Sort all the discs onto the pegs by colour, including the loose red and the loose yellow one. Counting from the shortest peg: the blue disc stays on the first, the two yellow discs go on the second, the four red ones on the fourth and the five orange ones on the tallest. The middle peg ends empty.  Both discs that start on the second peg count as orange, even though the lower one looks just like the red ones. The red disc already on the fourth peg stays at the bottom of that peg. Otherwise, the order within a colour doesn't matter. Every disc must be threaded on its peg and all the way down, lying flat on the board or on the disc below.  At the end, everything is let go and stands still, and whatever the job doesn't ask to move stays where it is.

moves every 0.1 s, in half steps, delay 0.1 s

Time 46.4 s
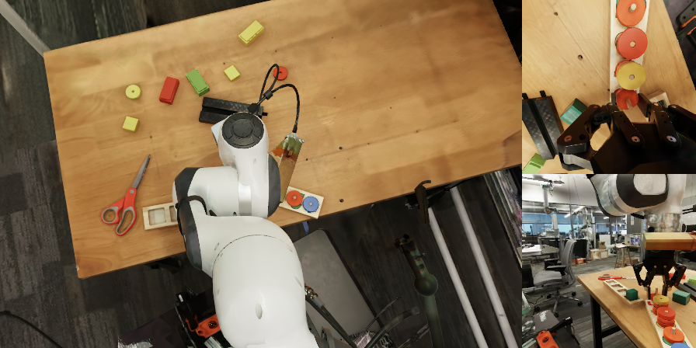C575 R492772316499600500469500405035e504637223

R506516497
R505516496
R506518494
R507516492
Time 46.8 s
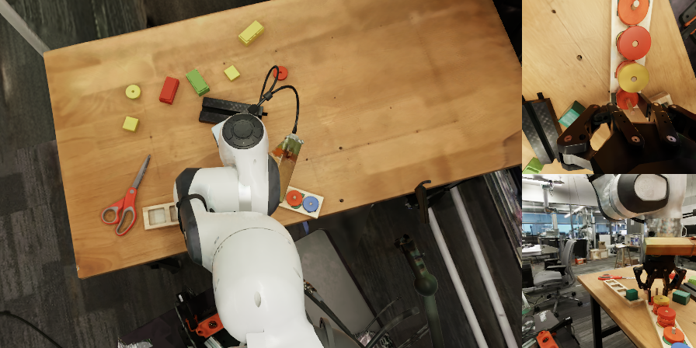C575 R492775316499600500469500405035e504637225

R505512491
R505506491
R505504491
R505504491
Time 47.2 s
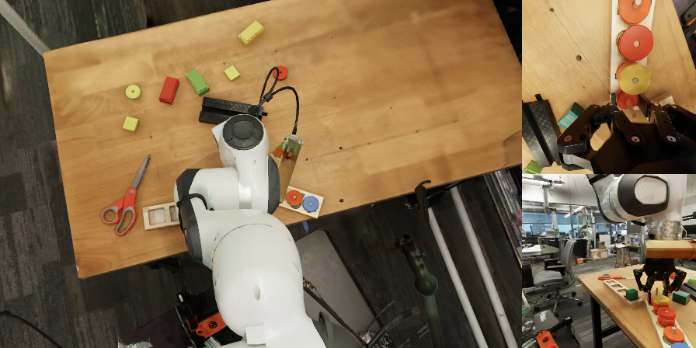C575 R492776317499600500469500405035e504637226

R505504491
R505504491
R505504491
R505504491
R505502491499500497537
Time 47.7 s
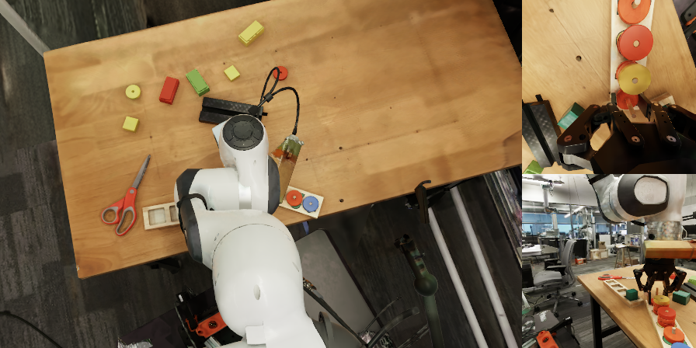C575 R492776317499600500468500405035e504637226

R505500491499500497537
R505478491499500497537
R506454494501500498529
R532432488501500498520
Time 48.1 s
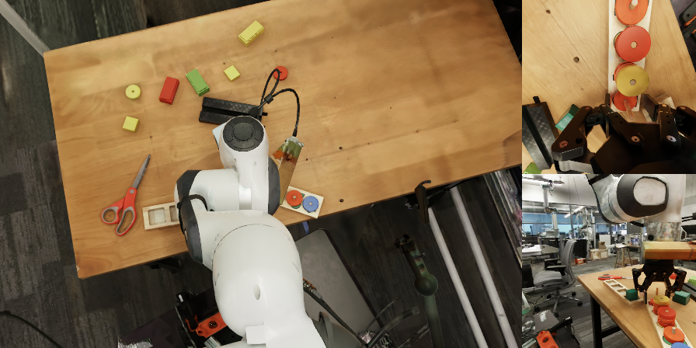C575 R492776316499600500468500405057e504637225

R557418479499500497511
R591430468
R615448459
R627468449501496498500
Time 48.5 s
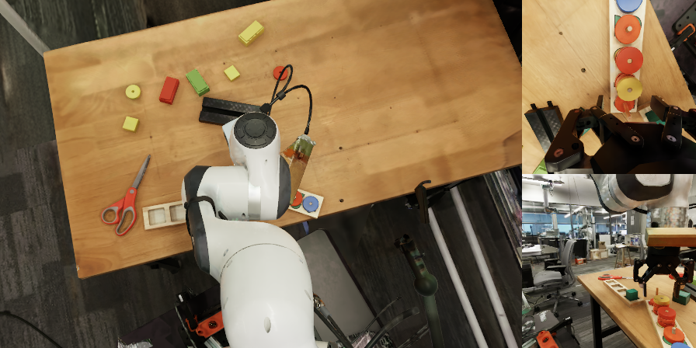C575 R499769315499600500466500406072e505637218

R630482444
R603508455
R575532469
R540538481499494497500
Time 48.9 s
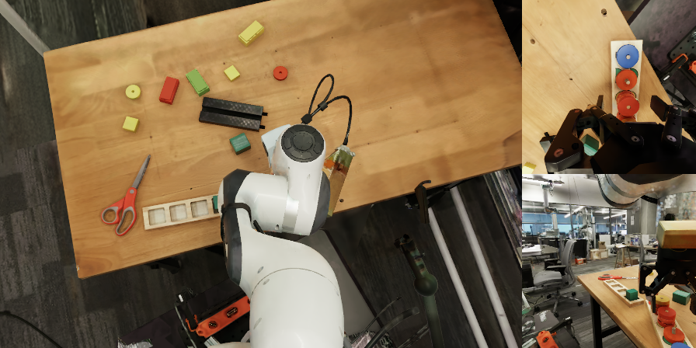C575 R517769309499600500465500406072e508637212

R518540487499494497500
R508532493499494497500
R507526495499494497500
R508514498499494497500
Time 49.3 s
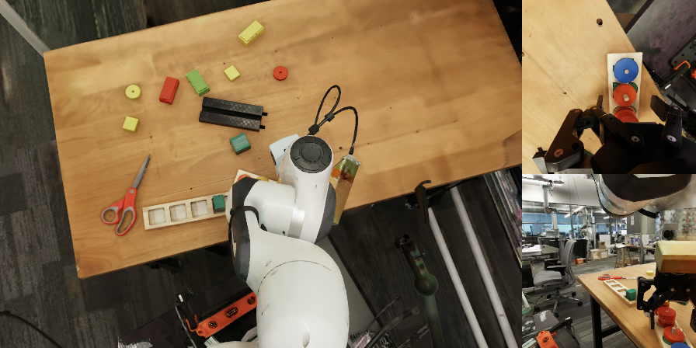C575 R520775306499600500464500407072e508637216

R507506499501494498500
R508498502501494498500
R508496502501494498500
R506494501501494498500
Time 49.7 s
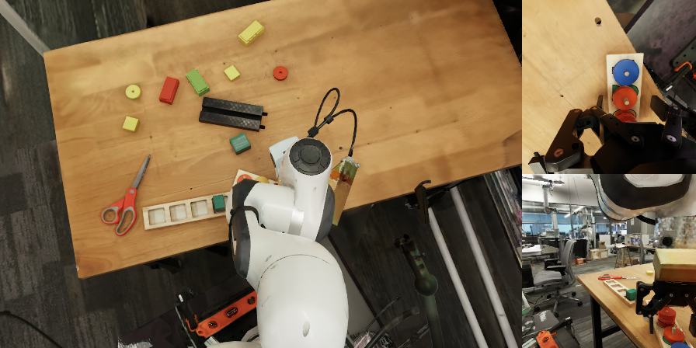C575 R520777306500600500464500407072e508637217

R506494501501494498500
R506494501
R506494501
R504494500
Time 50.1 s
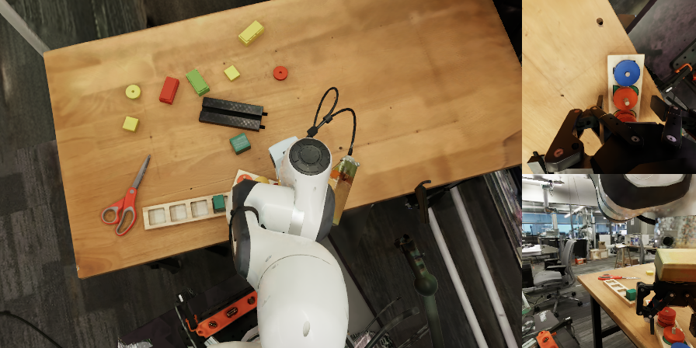C575 R520777306500600500466500406072e508637217

R502494501
R502494501
R499496502
hold
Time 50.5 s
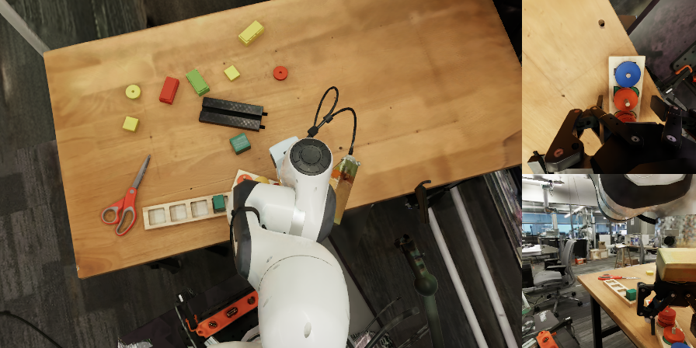C575 R521776306500600500467501406072e508637217

hold
hold
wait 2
R499500497497500501460
R499500497497500501460
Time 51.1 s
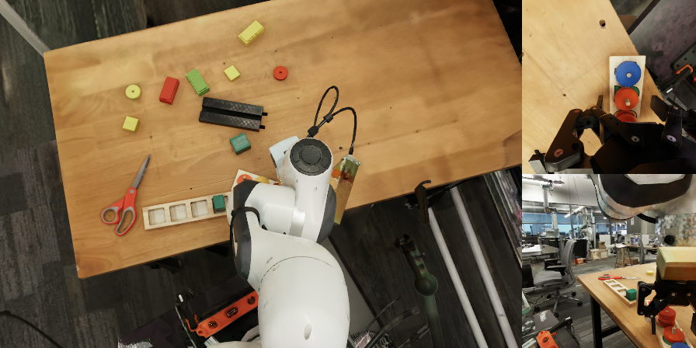C575 R521776307500600501467501406070e508637217

R499500497497500501460
R501500498497500501460
R500500500499500502460
R500500500500500500460
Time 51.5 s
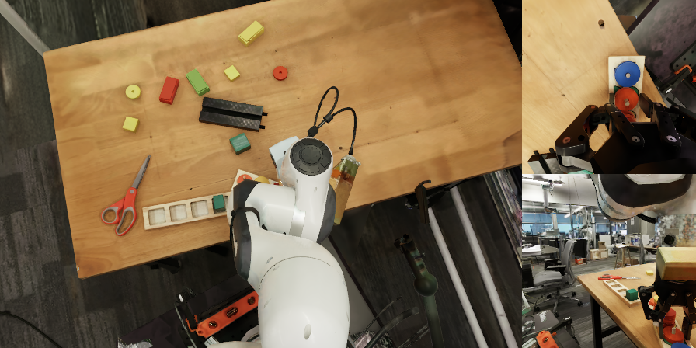C575 R521776306500600500467500406037e508637217

R500500500500500500464
R499500502500500500464
R499500502500500500464
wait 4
R499490497
R499480493
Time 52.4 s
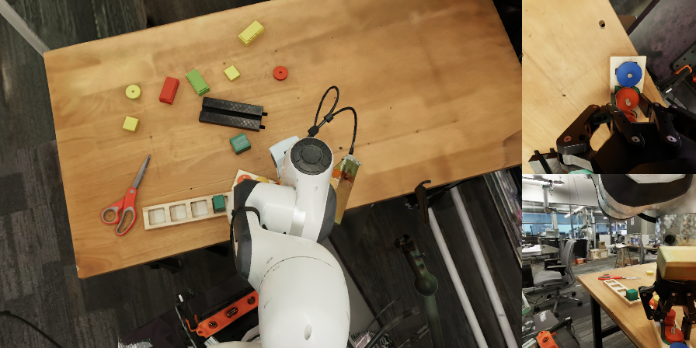C575 R521776306500600500467500406037e508637216

R499468493
R498456495
R500450496
R500448496
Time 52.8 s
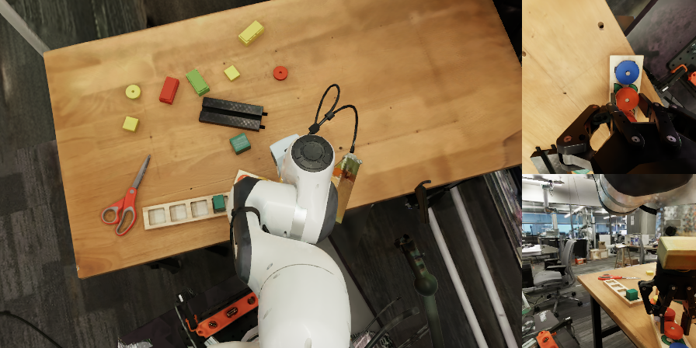C575 R521772306500600499467499406037e508637212

R500442496
R502436497
R476442505504500497490
R454450513505500498490
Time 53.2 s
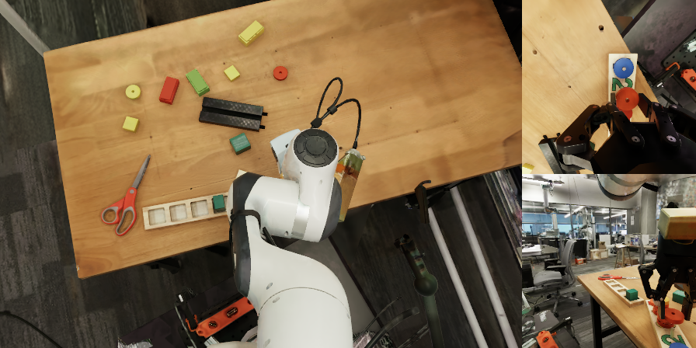C575 R520763306499600500467499405037e508638206

R414468523510502499490
R381484532511504501490
R368496536512504502490
R367502540514504503490
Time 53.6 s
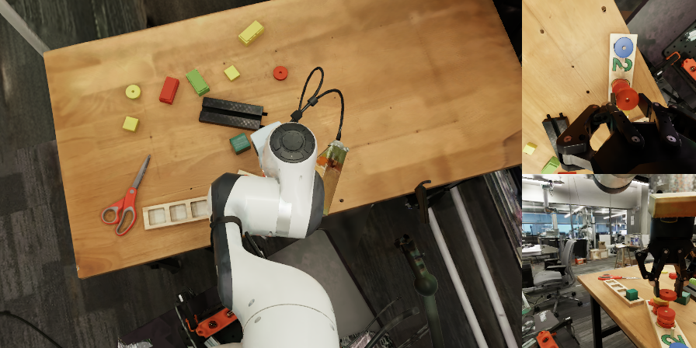C575 R507759310500600504470504405037e507638202

R395504535514506503490
R422508530513506505490
R453520522513508505490
R473530515511508504490
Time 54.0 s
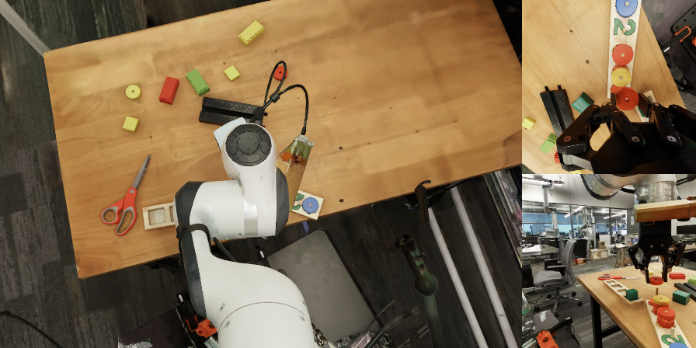C575 R494758314500599510470510405037e506638203

R484534507509508505490
R487532502504506505490
R487524502504506505490
R487516502503506504490
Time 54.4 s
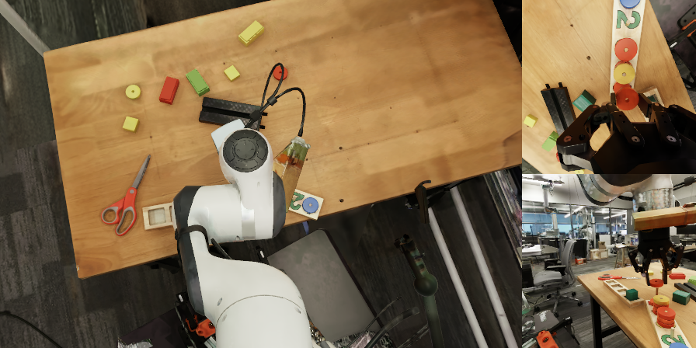C575 R494761314499599512469511405036e506638205

R487514502503506504490
R487512502503506504490
R487512502503506504490
R490512501
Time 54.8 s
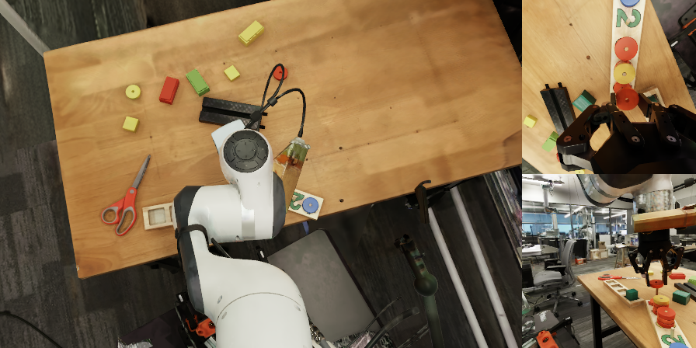C575 R493761315499599513468512406036e506637206

R493508501
R496504500
hold
hold
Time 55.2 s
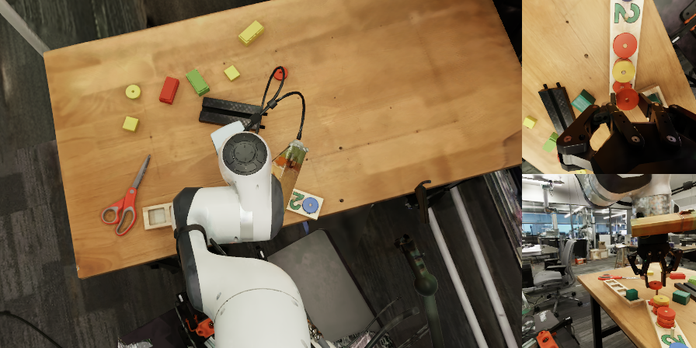C575 R492762315498599513467512406036e506637206

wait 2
R502502505
R501506510502502501490
R501510514
R501510510
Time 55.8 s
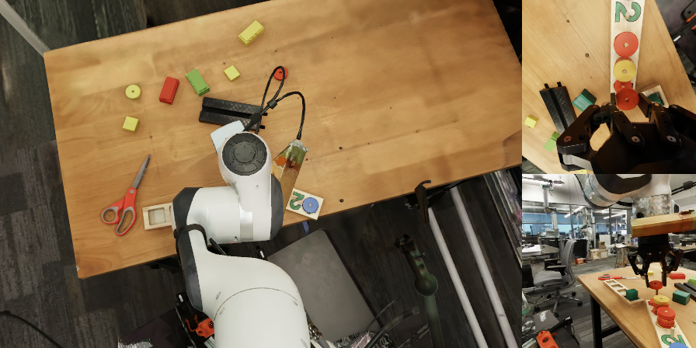C575 R492763316498599514466513407036e506637207

R502508508
R502504505
R502504505
R502504505
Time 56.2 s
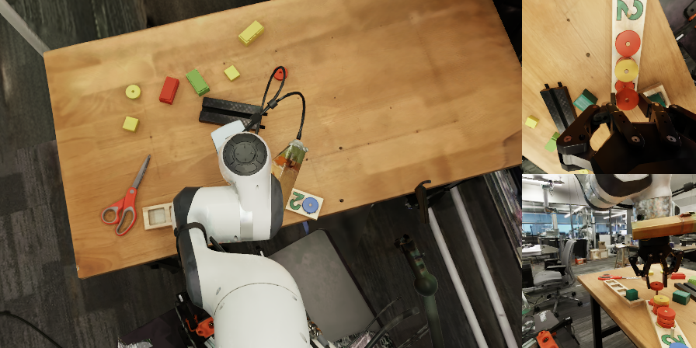C575 R492763316498599515466513407036e505637209

R502504505
R503504504
R501506503494502499490
R502508501492502498490
R503510499486500497490
R503508499481500496490
R503506502480500495490
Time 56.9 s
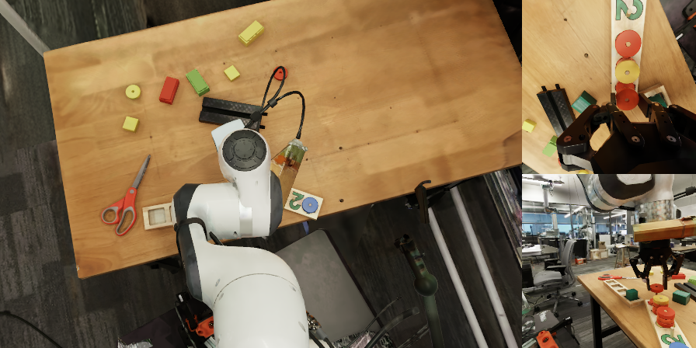C575 R491766316498599510465509407036e505637212

R505506503478500495490
R505504503482498495490
R508506502489498496490
R509508500493498496490
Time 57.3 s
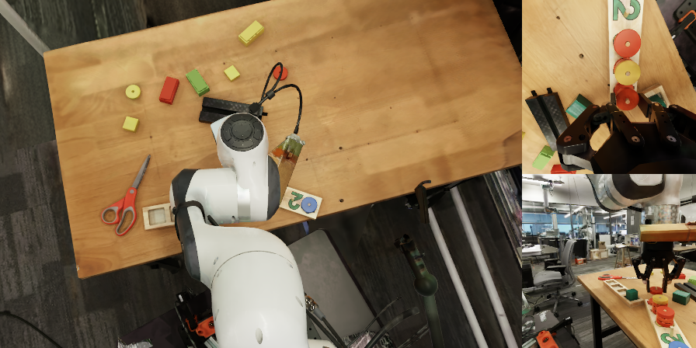C575 R491768317498600502465501406036e505637218

R510504499496498495490
R510504499
R511504501
R511504501
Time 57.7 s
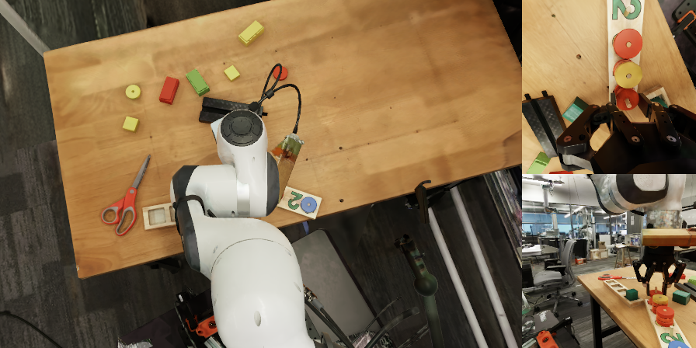C575 R491770316499600499465499406036e504637221

R510506503
R510508503
R510506503
R511506501
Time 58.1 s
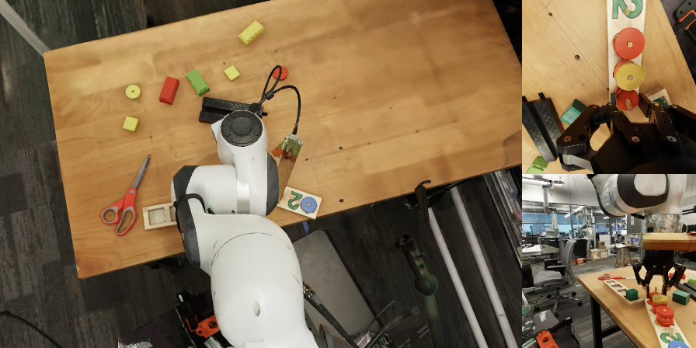C575 R491772316499600499465499406036e504637223

R511508501
R510506499
R510504499
R510502499
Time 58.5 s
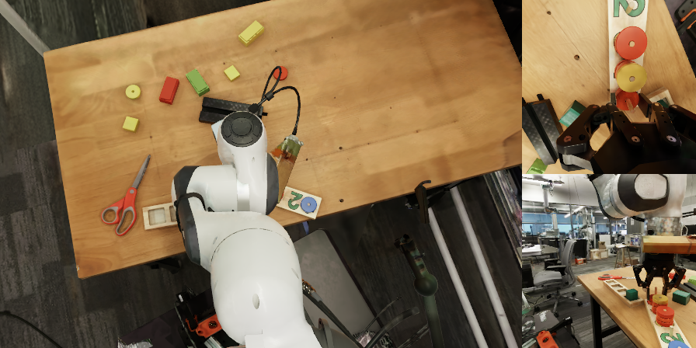C575 R491774316499600499465499406036e504637224

R510502499
R510502499
R511502497
R511502497
R509502496
R509502496
R507502495
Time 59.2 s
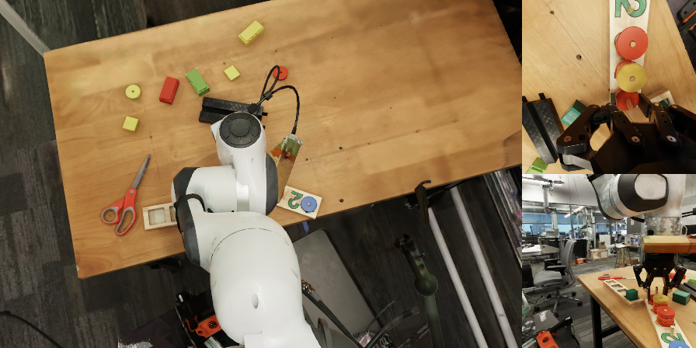C575 R491774317500600500466500406036e504637225

R507502495
R507500495500500500536
R507500495500500500536
R510478494500500500536
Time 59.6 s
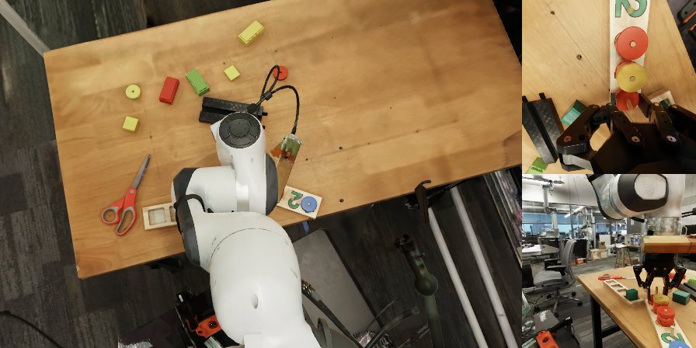C575 R491774317500600500466500406040e504637224

R510452494500500500528
R529440489500498500519
R550434480500498500510
R553448479
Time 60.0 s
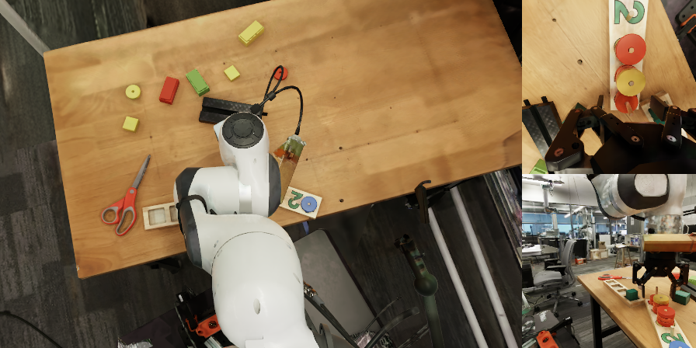C575 R494772316500600500465500406072e504637223

R547464478
R529484477
R512496479499494502500
R503494483499494502500
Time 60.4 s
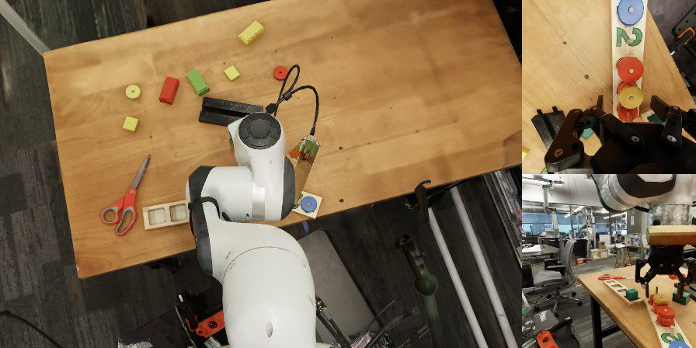C575 R500770314501600500464500407072e505637218

R500490491
R500486496
R499484497
R501484498
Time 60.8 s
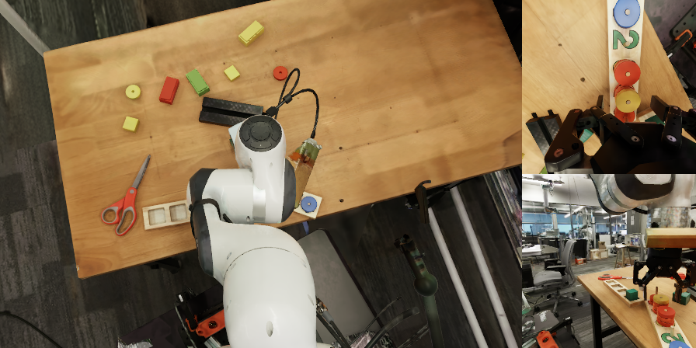C575 R500770313501600499464500407072e505637218

R501484498
R499486497
R499486497
R497490494
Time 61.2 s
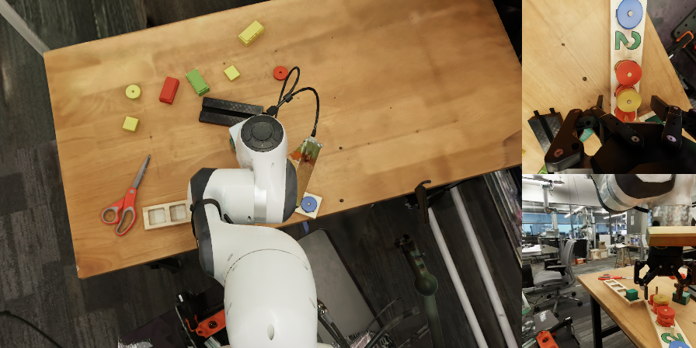C575 R501769314501600501466501406072e505637217

R495496493
R495500493
R496502495
R497502498
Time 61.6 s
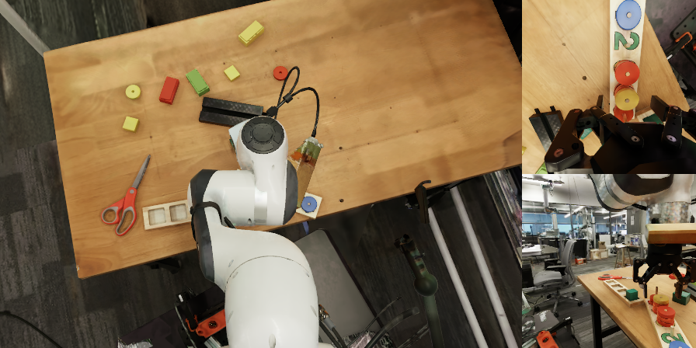C575 R501768313500600501467501406072e506637215

hold
hold
hold
R499500502500502500460
R498500503500502500460
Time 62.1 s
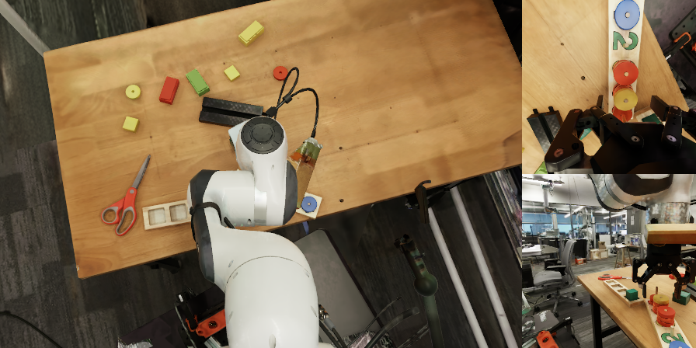C575 R501768313500600500467500406070e506637215

R498500503500502500460
R498500503500502500460
R498500503500502500460
R498500503500502500460
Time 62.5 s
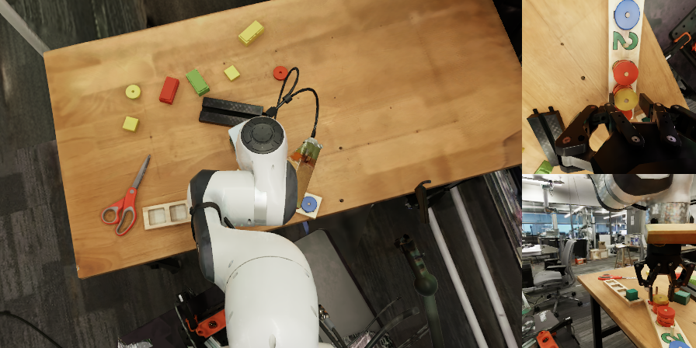C575 R501768313500600500467500406037e506637215

R499500502500502500464
R499500502500500500464
R499500502500500500464
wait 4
R502490501
R504480497
R504464497
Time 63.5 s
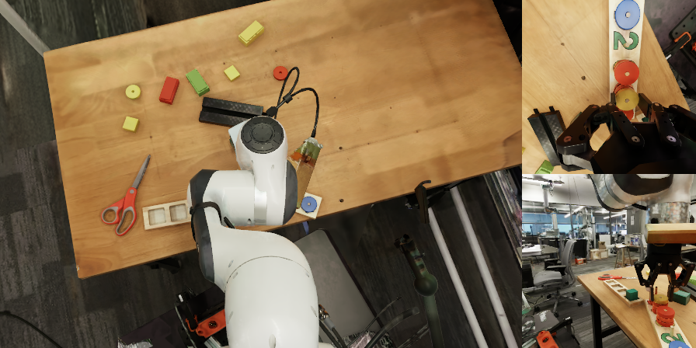C575 R501768313500600500467500406037e506637215

R505450496
R505450496
R505458496
R536480481505500498490
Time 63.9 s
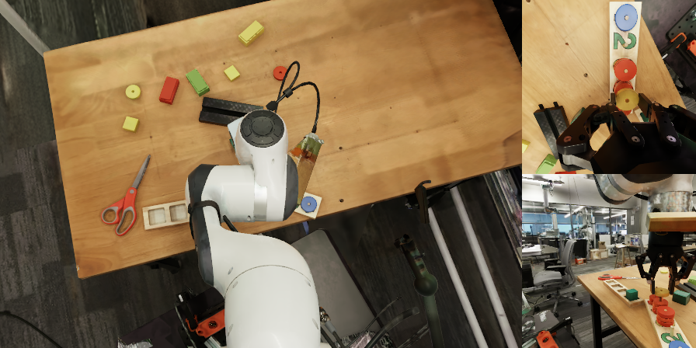C575 R501762314500600500467500406037e506637211

R566500468510500499490
R601516451515500497490
R624526441521498496490
R611522445522496494490
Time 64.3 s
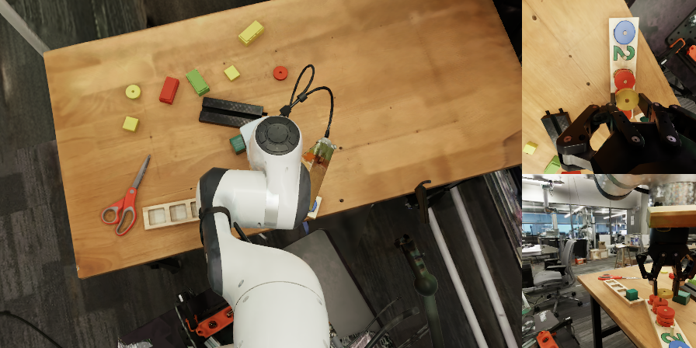C575 R511763310500600504464503407037e506637206

R585516451522494494490
R548512467517492494490
R525512480513492493490
R511520488510492494490
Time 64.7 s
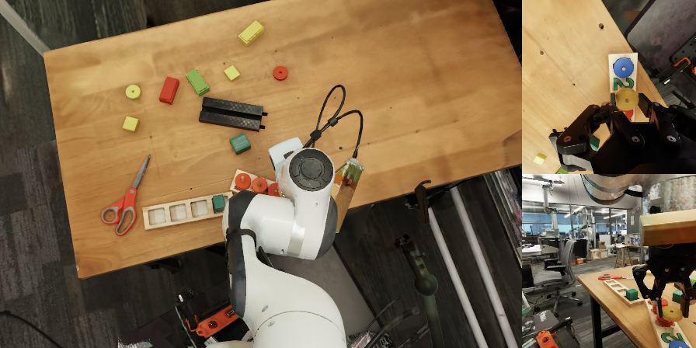C575 R520765305500599511463510408037e507639200

R508526493507492495490
R507526495505492496490
R506524497503492495490
R505520498503494495490
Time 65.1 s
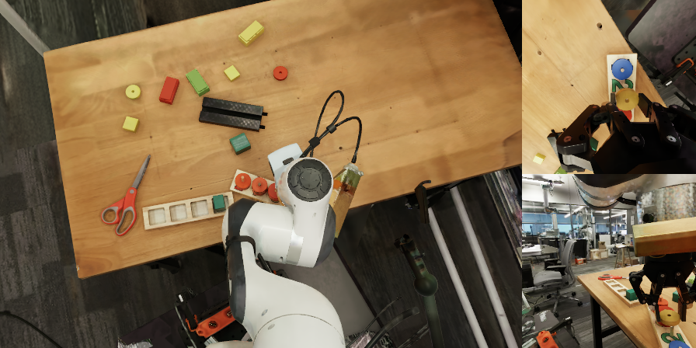C575 R519768305501599513463512408037e507639200

R507516499503494495490
R505512498503494495490
R505510498503494495490
R505508498503494495490
